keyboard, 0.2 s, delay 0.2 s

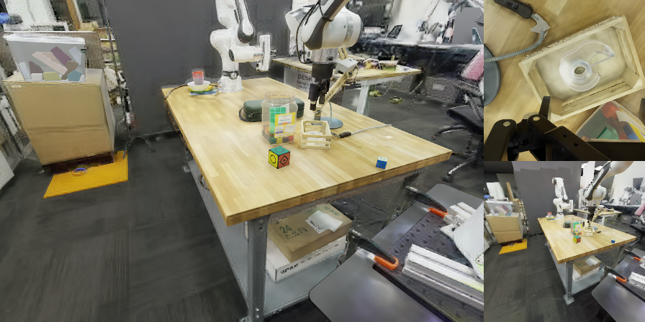R 289 308 948, 0 100 -1, -58 0 -81, 87. Camera 453, -1 50 87, 100 2 0

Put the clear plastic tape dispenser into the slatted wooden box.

> r1
